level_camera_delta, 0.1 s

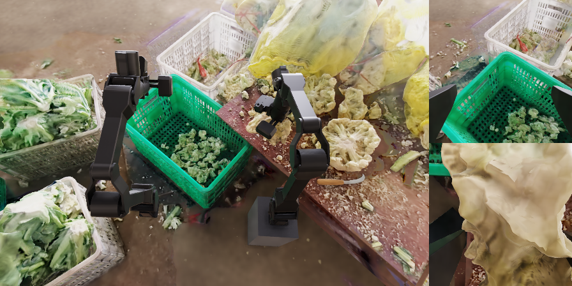R 222 816 489, 0 100 0, 62 0 78, 78. L -220 650 562, 1 64 77, 100 3 -4, 86. Camera 931, 0 89 46, 100 0 0

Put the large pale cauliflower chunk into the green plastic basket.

R454503500500505501459 L500500500500500500501
